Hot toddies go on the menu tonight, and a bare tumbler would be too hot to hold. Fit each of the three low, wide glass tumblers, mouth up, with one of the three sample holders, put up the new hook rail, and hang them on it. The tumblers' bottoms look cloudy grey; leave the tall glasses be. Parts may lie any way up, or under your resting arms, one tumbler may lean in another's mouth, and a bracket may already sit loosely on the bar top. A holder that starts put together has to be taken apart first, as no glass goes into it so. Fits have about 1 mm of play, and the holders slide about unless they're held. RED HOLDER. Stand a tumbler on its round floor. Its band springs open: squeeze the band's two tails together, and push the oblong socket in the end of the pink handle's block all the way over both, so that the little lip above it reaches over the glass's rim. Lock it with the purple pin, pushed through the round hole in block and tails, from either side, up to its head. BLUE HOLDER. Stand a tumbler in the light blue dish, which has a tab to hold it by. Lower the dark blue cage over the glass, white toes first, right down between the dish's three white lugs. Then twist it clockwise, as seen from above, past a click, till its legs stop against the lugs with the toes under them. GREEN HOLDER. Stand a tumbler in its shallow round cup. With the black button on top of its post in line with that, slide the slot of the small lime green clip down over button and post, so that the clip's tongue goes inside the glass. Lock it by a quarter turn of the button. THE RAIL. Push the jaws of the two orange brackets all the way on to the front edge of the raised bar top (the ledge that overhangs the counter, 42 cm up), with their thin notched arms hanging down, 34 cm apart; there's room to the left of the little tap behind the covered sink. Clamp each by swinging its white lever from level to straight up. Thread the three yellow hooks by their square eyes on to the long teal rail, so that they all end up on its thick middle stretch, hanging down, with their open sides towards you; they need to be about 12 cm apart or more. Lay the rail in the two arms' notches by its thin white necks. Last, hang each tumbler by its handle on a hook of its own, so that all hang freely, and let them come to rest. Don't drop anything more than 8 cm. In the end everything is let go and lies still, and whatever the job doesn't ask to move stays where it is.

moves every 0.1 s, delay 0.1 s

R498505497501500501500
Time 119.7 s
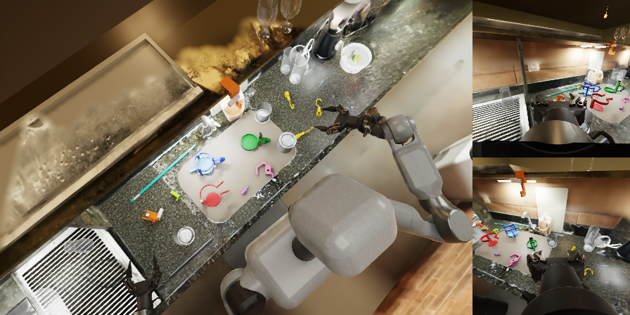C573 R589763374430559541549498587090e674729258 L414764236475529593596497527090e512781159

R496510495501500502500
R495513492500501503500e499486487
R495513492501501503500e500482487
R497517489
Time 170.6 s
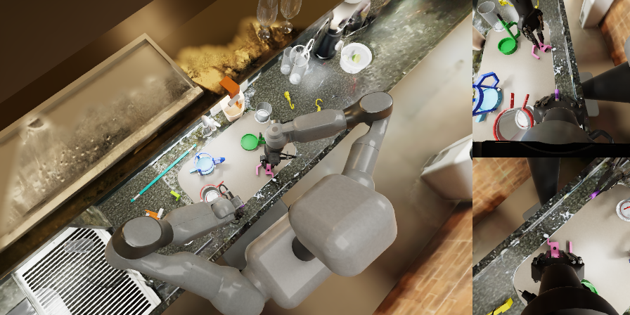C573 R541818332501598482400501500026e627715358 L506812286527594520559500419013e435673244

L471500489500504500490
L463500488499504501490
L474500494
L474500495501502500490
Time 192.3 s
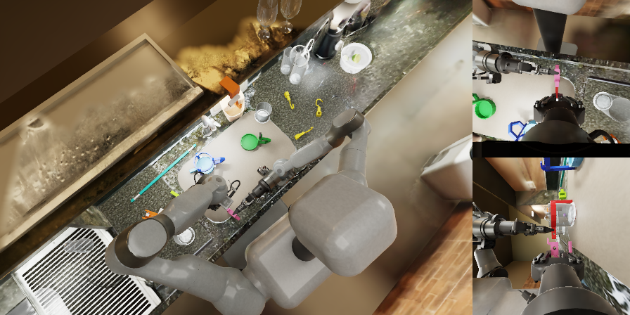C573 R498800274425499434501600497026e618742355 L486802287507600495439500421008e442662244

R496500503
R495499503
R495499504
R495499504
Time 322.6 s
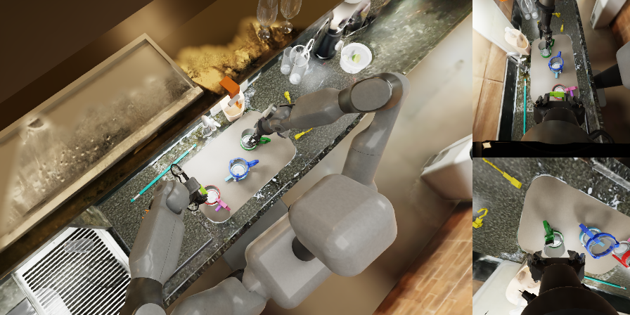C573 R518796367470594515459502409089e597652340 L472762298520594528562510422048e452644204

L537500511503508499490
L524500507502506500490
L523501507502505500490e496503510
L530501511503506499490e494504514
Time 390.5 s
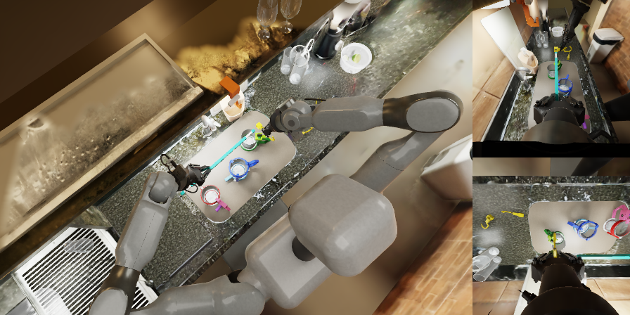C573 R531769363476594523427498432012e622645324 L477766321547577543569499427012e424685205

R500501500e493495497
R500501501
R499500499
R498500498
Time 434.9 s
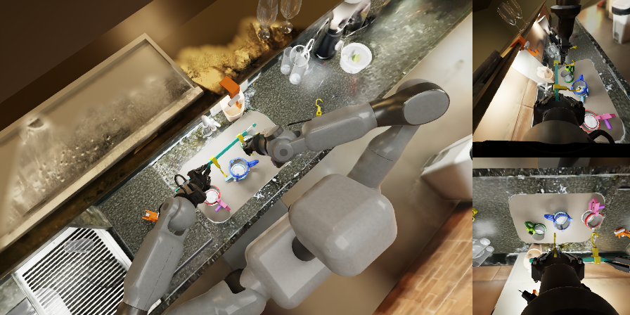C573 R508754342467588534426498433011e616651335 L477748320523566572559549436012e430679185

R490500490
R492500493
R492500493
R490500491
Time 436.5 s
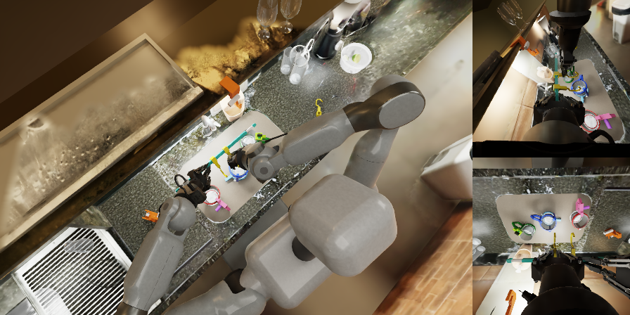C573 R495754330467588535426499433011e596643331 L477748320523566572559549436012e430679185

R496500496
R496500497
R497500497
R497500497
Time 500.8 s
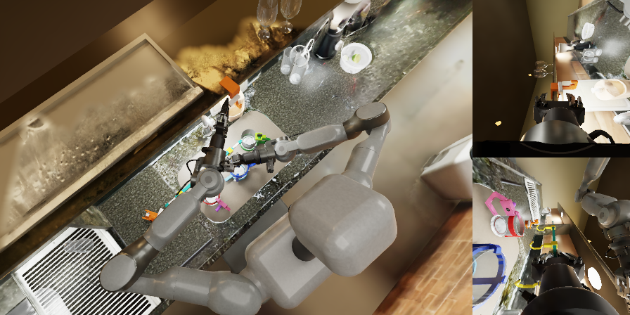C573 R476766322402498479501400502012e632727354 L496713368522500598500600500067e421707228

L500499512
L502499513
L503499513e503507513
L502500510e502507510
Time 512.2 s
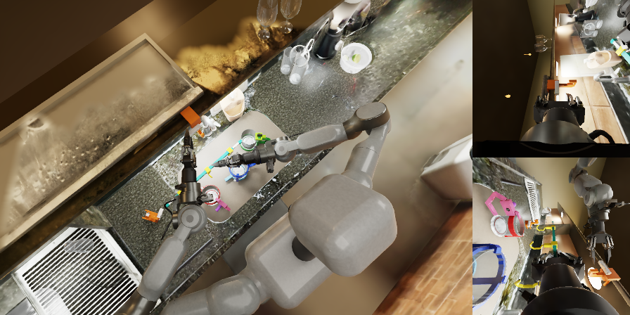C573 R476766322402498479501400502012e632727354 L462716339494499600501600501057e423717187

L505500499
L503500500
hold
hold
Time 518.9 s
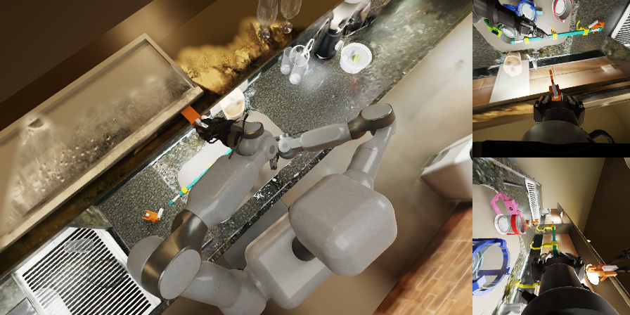C573 R481766326402498478501400502012e636725351 L469709344439562549427480434034e465639238

R507500508 L499500500e513491495
R507501508 L503497497e517488492
R509500508 L505490494
R510501511 L508491493
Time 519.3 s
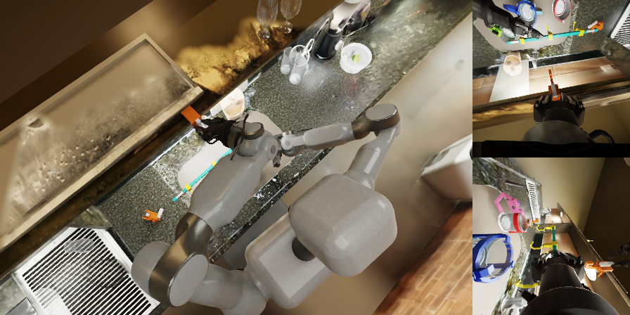C573 R484767329402498478501400502012e639724350 L470708343439562548428480434034e468636235

R508500509 L507493495
R506501508 L507497494500500498500e510492489
R506500506 L507499492500501495500e507493485
R506500506 L506498493500502495500
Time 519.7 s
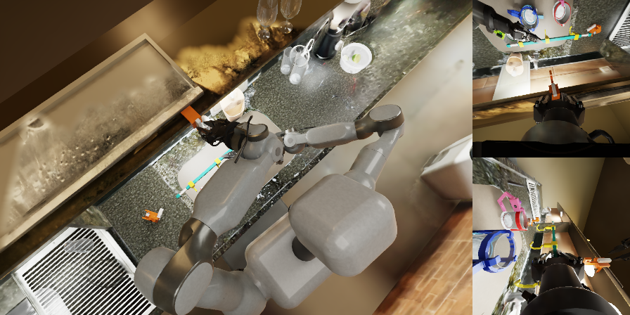C573 R487767332402498478501400502012e641723349 L473706340441564549426482435034e470635232

R505500506 L504499493500501495500
R504501506 L506500494500501495500
R504501505 L506499495500501496500
R504500504 L505499495500501496500e504496488
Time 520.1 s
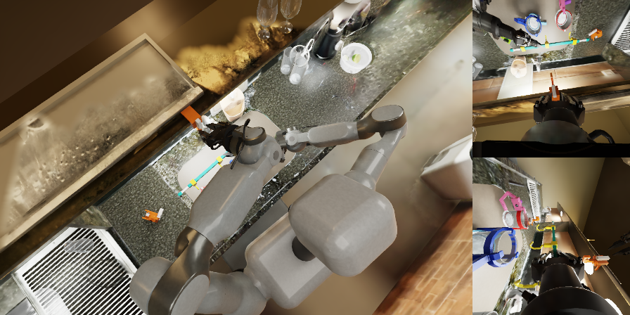C573 R488767334402498478501400502012e642722348 L475706337445568549425486436034e469634228

R504500503 L505500496500501496500e506495487
R504500503 L502499496501501497500
R504500504 L502501496500501496500
R504500505 L503502495500501495500
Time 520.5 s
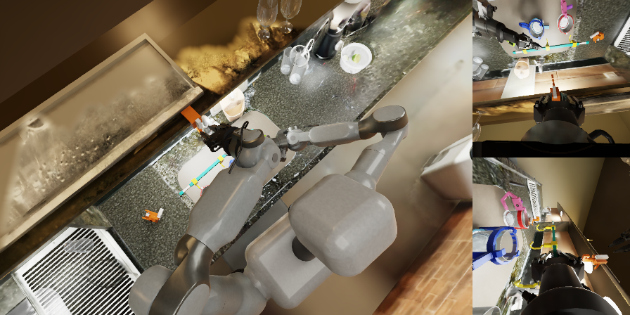C573 R490767335402498478501400502012e643721347 L476705336449570550423489437034e468634224

R504500504 L504502496500501495500
R503500504 L504502496500501496500
R503500504 L504502496500501496500
R504500504 L504502496500502495500
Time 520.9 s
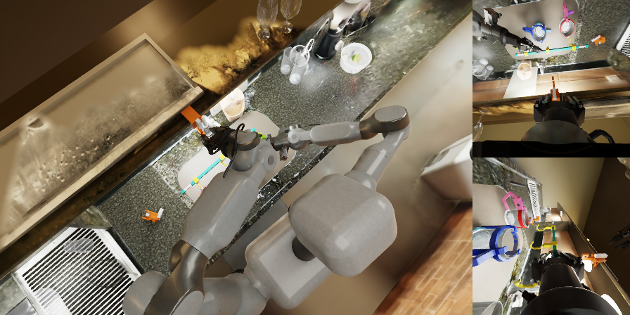C573 R491767336402498478501400502012e644721346 L477706334454573550422493438034e466635221

R504500504 L504502496500502495500e499499489
R504500504 L504502496500501495500e501499490
R504500504 L502501496500501496500
R502500503 L501501498500500497500
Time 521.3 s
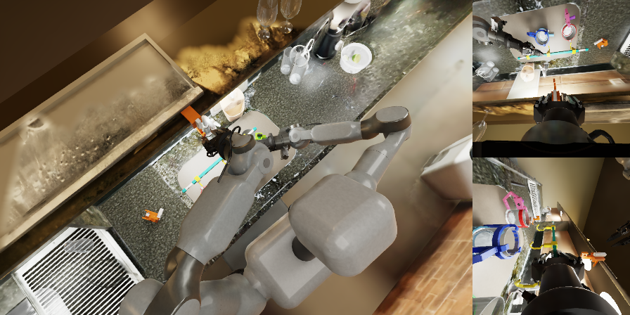C573 R492767337402498478501400502012e645721346 L478706332459575551420498440034e464635219

R501500502 L501502499
hold
hold
hold
L504505490500502491500
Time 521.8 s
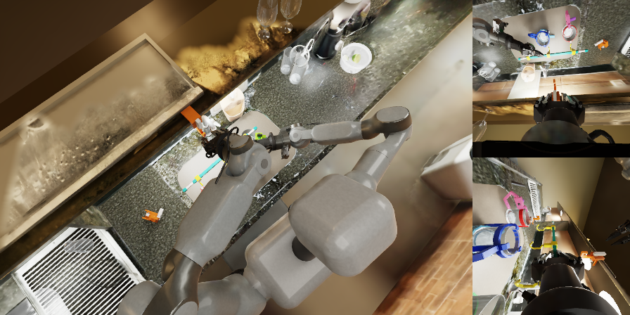C573 R493767338402498479501400502012e645720346 L478707332460576551420498440034e461637216

L508509481500504483500
L501515475500504483500
L497522473499503486500
L496523475499502488500
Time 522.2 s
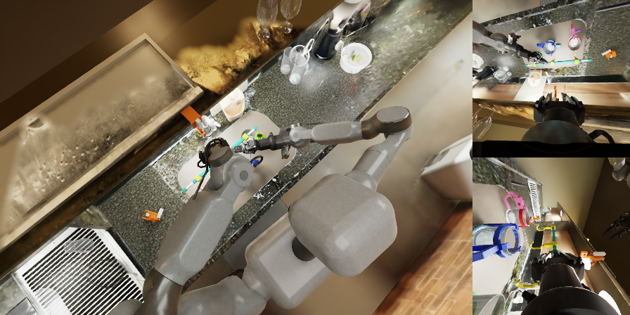C573 R493767338402498479501400502012e645720346 L479712323480583552419516443034e452644207

L492523478499500492500e473528480
L487525479499499495500e475529482
L486527478499499495500
L491519485499499496500
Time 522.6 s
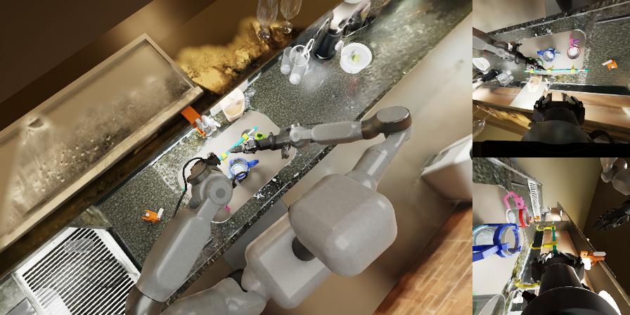C573 R493767338402498479501400502012e645720346 L474721314487585552421523443034e442655198

L490519486499499497500
L485522483500499497500
L483527479500499497500e482535478
L491519486e487525487
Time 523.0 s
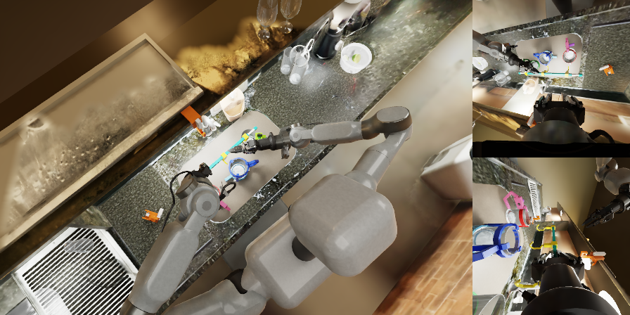C573 R493767338402498479501400502012e645720346 L468729308489585552423526441034e437664190

L491519486499499497500
L486522483499498497500
L483527479499498497500
L490519485
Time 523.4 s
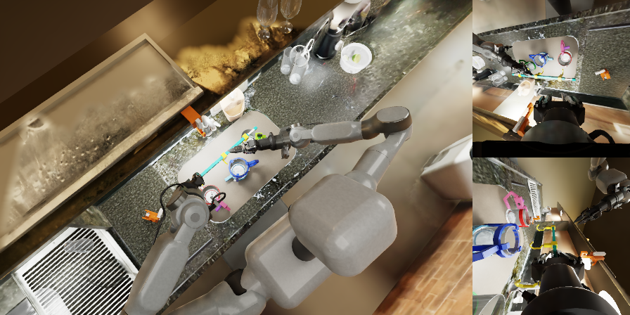C573 R493767338402498479501400502012e645720346 L462737302490585551425528440034e433676183

L490519485499498498500
L485523483499498498500
L484527480499498497500e496543477
L490519486e498532484
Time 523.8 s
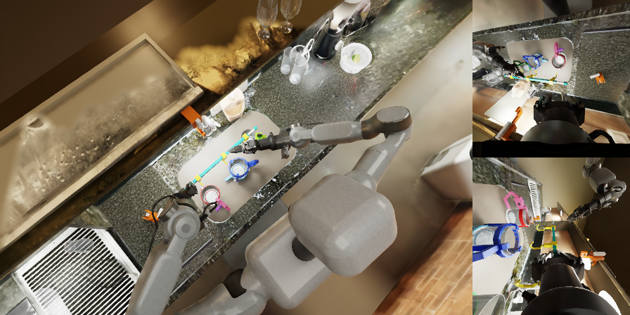C573 R493767338402498479501400502012e645720346 L456746295491586550428529437034e432687175

L491518486500498499500
L486522483500497499500
L485527479499497498500
L490519486
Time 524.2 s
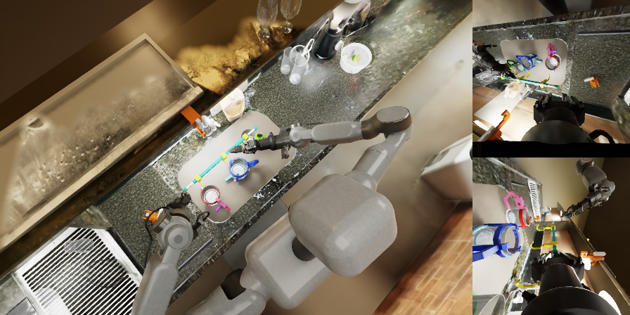C573 R493767338402498479501400502012e645720346 L450754289489586550430529434034e433701167

L491519487500498499500
L486522483500497500500
L485527479499496499500
L491518487
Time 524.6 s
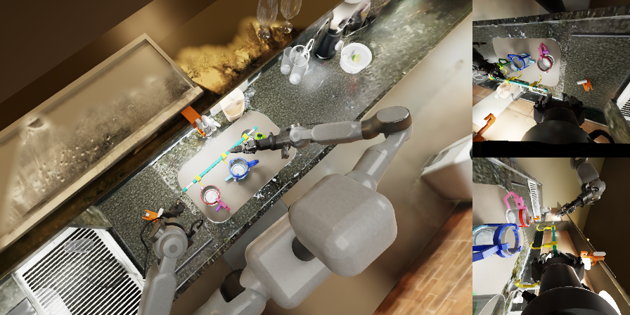C573 R493767338402498479501400502012e645720346 L443762282487586549433529432034e438714159

L491518487499498499500
L485522483500497500500
L484527480500496499500
L491519487e516511486
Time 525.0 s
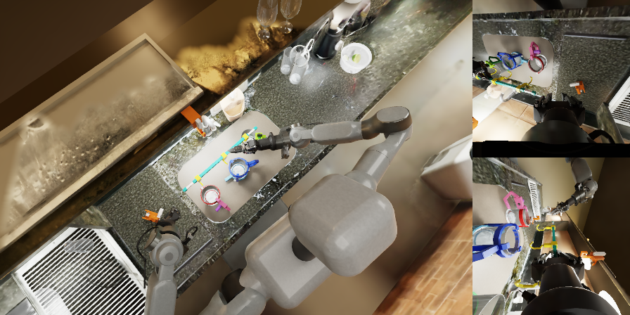C573 R493767338402498479501400502012e645720346 L437771276484586548436528429034e444723153

L489518490499496501500e512501489
L480522487499493504500
L480526485500492503500
L491517491500496501500
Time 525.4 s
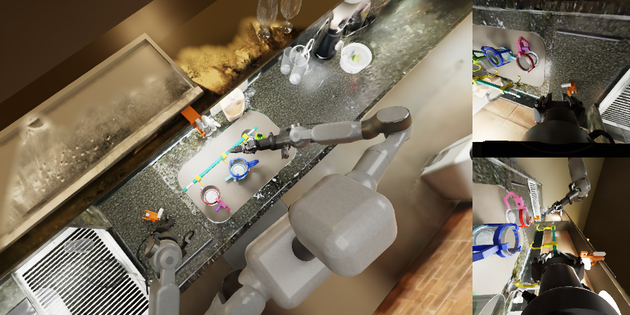C573 R493767338402498479501400502012e645720346 L430779271476586546441525423034e448726149

L489513497499493505500e495487501
L479514500499488511500e482475510
L483514503498488513500
L487512505497489513500
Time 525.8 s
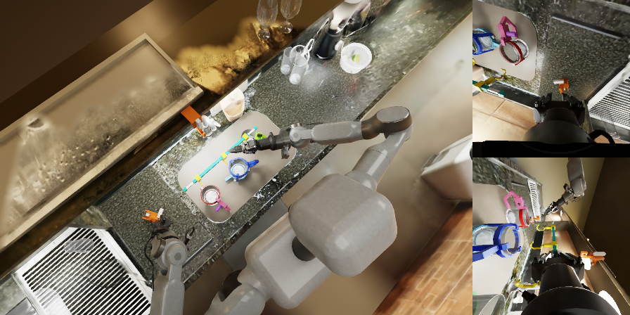C573 R493767338402498479501400502012e645720346 L421783270457581540451517414034e445721152

L496508505498495507500
L497507504498495506500
L491504505499492508500
L492505506498494508500
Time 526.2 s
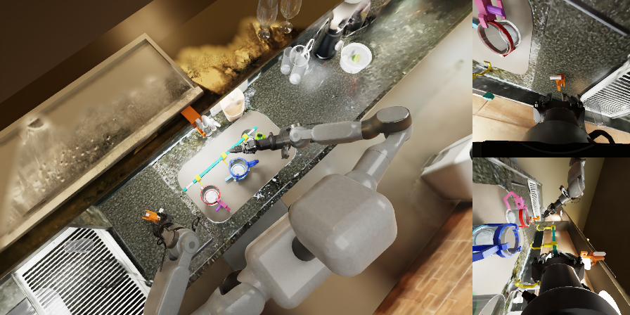C573 R493767338402498479501400502012e645720346 L418785273443575534459509409034e434710165

L494504502499496505500
L495503502499497504500
L494503502499496504500
L494503503499496504500
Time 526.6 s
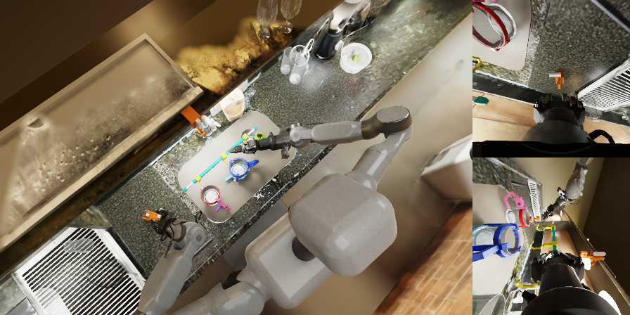C573 R493767338402498479501400502012e645720346 L416786274436571529464506407034e427704177

L494502502499496504500
L495502503499497504500
L495502503500497504500
L495502502500497503500
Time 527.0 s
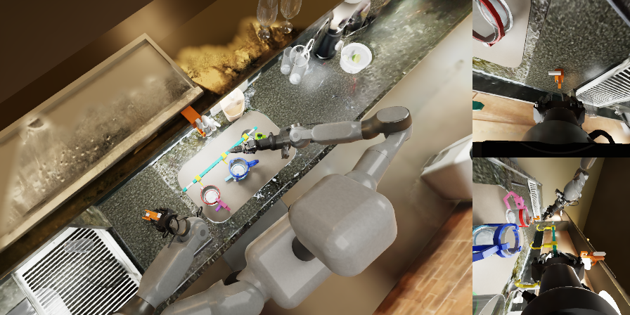C573 R493767338402498479501400502012e645720346 L414786275431567525468503405034e424701186

L496501501
L497500501e499496508
Le499496506
hold
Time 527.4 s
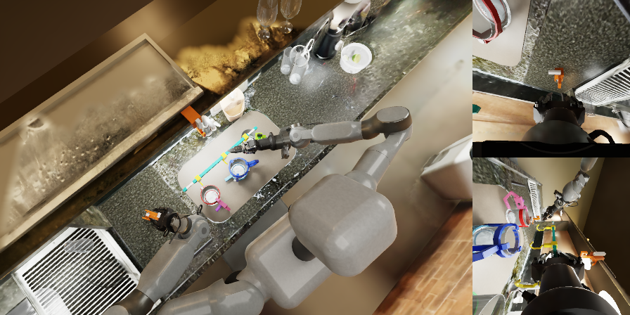C573 R493767338402498479501400502012e645720346 L413787276429567524470503405034e423700190

hold
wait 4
L499504500
L499507499
L496519498499500501500
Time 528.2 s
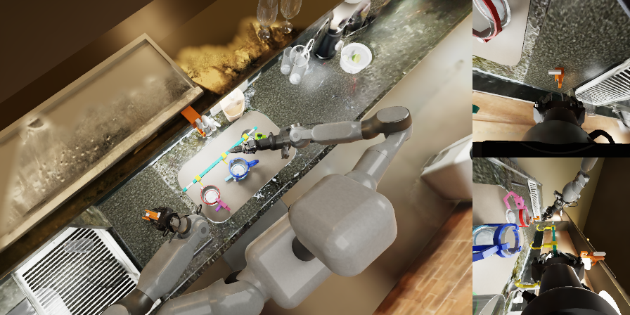C573 R493767338402498479501400502012e645720346 L412788276429566524470503405034e423700191

L495526497
L495526495
L497515497
L497512498499500500500e499512499
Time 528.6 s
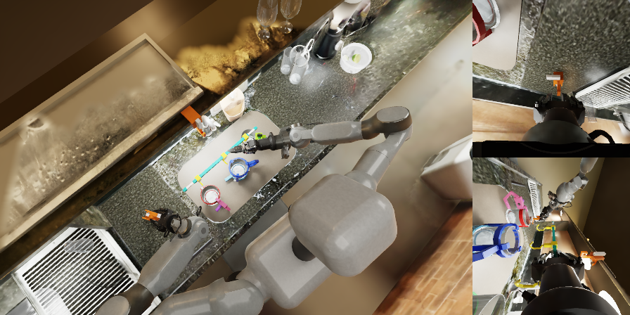C573 R493767338402498479501400502012e645720346 L411796275429566524470502405034e422702194

L497512499e499514498
L497513497
L498510498499499500500
L498508499
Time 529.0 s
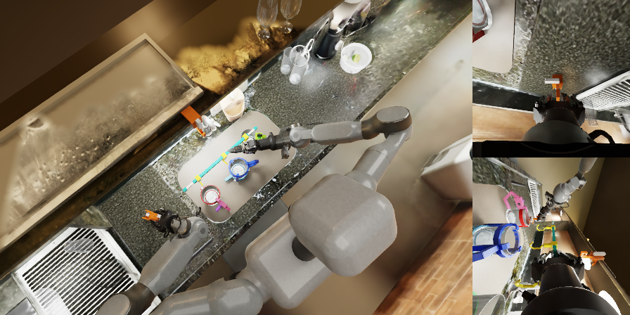C573 R493767338402498479501400502012e645720346 L410801275429566523470501405034e421706194

L498507499e500510496
L498506499e501511493
L499506497
L499505498
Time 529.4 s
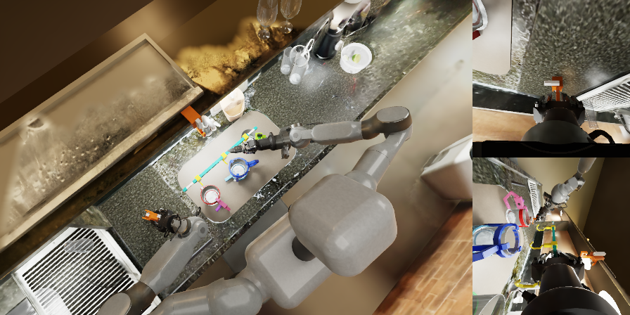C573 R493767338402498479501400502012e645720346 L409803275429566523470501405034e421708194

L499505499
L499504499
Le501506495
Le501505495
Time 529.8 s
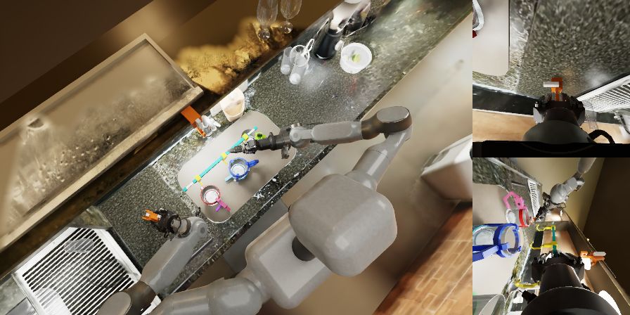C573 R493767338402498479501400502012e645720346 L409804275429566523470501405034e421709194

hold
hold
hold
L499500499499500500466
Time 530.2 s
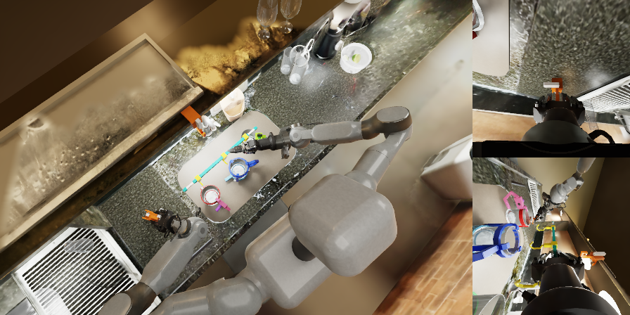C573 R493767338402498479501400502012e645720346 L409805274429566523470501405034e421710193

L500500500499500500466
L500499500500500500478
L500499501500500500491
L500500501500500500491
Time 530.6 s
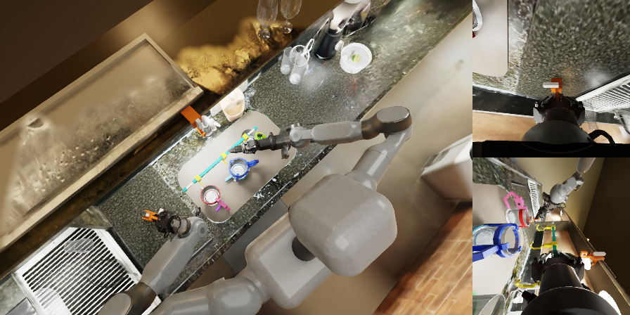C573 R493767338402498479501400502012e645720346 L409805274429567522471500404010e421710193

L500500501500501500491
hold
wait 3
L503487498504500497491
L506474496507500495491
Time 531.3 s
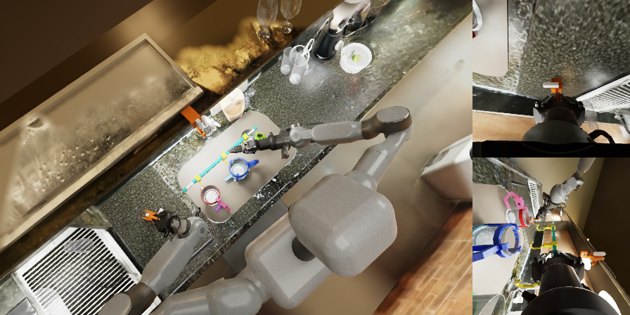C573 R493767338402498479501400502012e645720346 L409803274430567524470502405010e423710188

L510478494512500492491
L513489493516500490491
L513496487517499489491
L514497488517500489491
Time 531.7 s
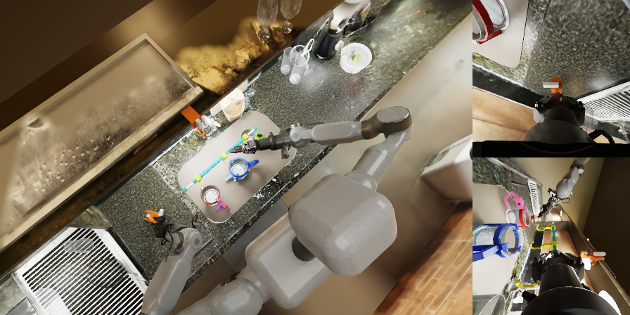C573 R493767338402498479501400502012e645720346 L413797271439569538472526408010e435713165

L513496488516500489491
L512495489516499489491
L510491491517499490491e551503458
L509490491517499490491e550497465
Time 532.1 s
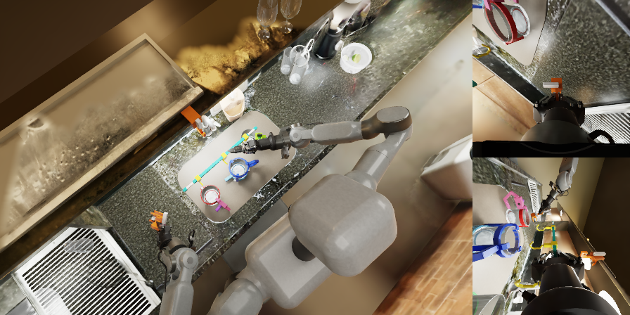C573 R493767338402498479501400502012e645720346 L418795267450567555478552417010e456718143

L508488490516499490491
L507486492516499490491
L505483494516499490491
L502482494516499489491
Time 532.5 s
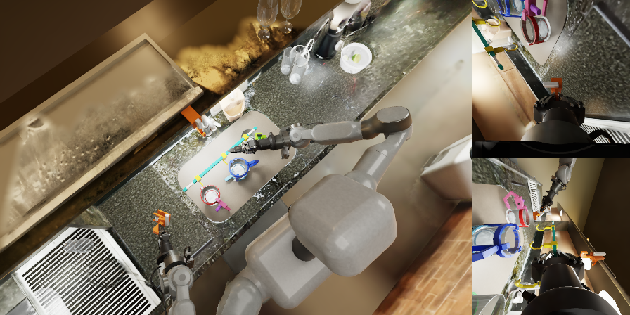C573 R493767338402498479501400502012e645720346 L422789265460559571488573433010e475718132

L501478495516499490491e532496489
L499475496516499491491e527495492
L501475497516499490491
L499473498516499490491
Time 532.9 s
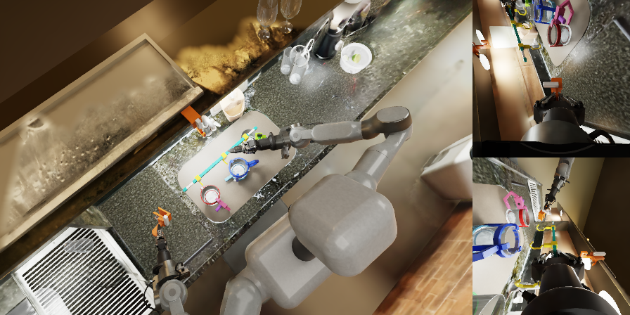C573 R493767338402498479501400502012e645720346 L424779264468545583501588452010e488718127

L498471500516499490491
L498470500517499490491
L499470500517499490491e509496498
L499471499516499490491e505494499
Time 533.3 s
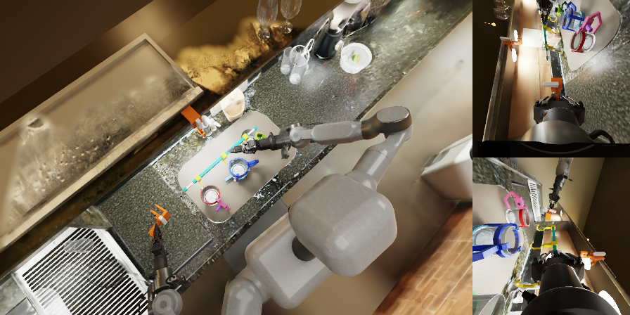C573 R493767338402498479501400502012e645720346 L425765265474527593516596476010e494720126

L500472499515500490491
L499471499516499490491
L499470500516499490491
L501471500516500489491
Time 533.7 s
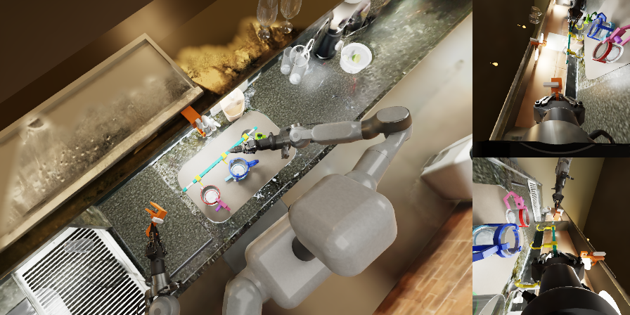C573 R493767338402498479501400502012e645720346 L425753265476509597531595499010e496719126

L500471500517500490491e498498500
L500471500517499490491e497497500
L501474502516500489491
L502474503516500489491
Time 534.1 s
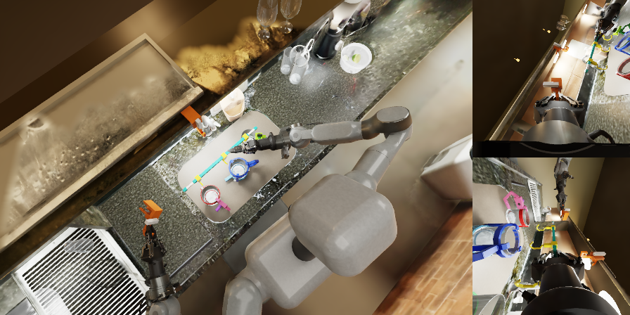C573 R493767338402498479501400502012e645720346 L425740265475488596545587522010e496720126

L501475504516500489491
L501477505517501490491
L499479507517501490491
L497482506517500489491
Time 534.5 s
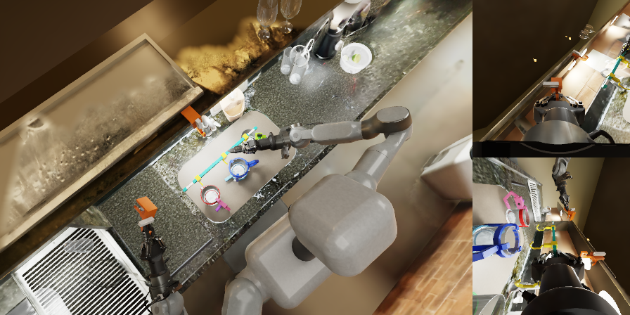C573 R493767338402498479501400502012e645720346 L425730267472469591557571541010e492724127

L495485507516500489491
L495488508516500489491
L494490509517500490491
L492493510517501489491
